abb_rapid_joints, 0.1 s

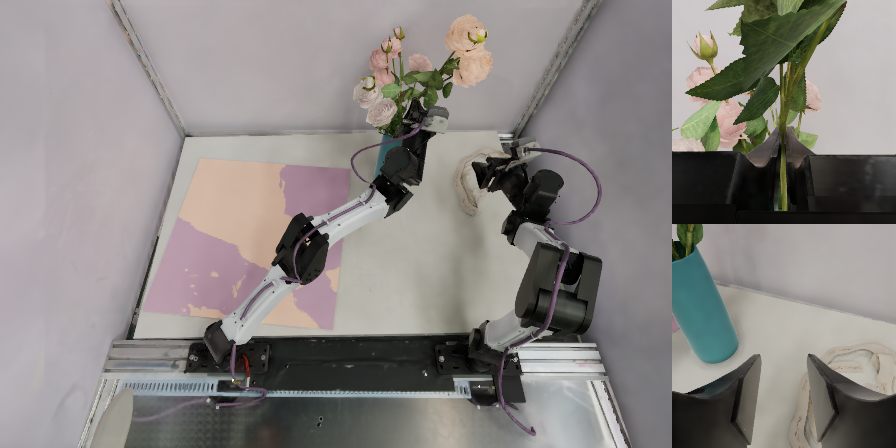R joints -19 88 44 43 -39 0, 447 -339 222, 93 36 -1, 36 -93 0, 40. L joints -52 150 139 47 -36 35, 515 -149 359, 87 -15 47, -7 -98 -18, 3. Camera -180 22 962, 51 2 -86, 1 -100 -2
T_ROB_R: MoveAbsJ [-18.6,88.0,44.4,43.0,-38.9,-0.1], vmax, fine, tool0;
T_ROB_R: g_MoveTo 39.8;
T_ROB_L: MoveAbsJ [-51.5,150.5,138.6,47.0,-35.9,34.7], vmax, fine, tool0;
T_ROB_L: g_MoveTo 3.5;

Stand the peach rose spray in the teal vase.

T_ROB_R: g_MoveTo 39.9;
T_ROB_L: MoveAbsJ [-50.5,152.9,137.3,44.0,-38.4,29.7], vmax, fine, tool0;
T_ROB_L: g_MoveTo 0.0;
